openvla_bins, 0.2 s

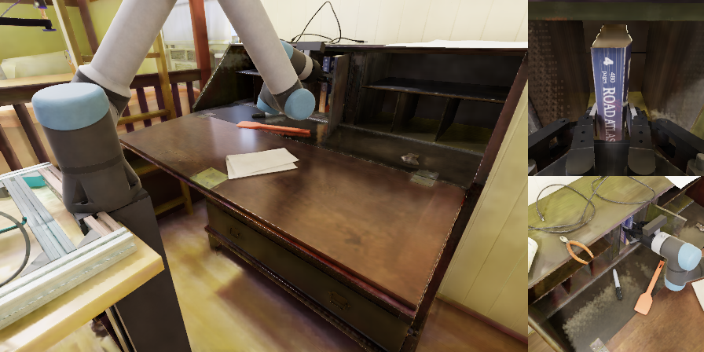R 224 -341 921, 66 -3 75, 71 32 -62, 29. Camera 272, -1 -88 -48

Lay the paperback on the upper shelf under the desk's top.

109 144 97 116 132 120 0
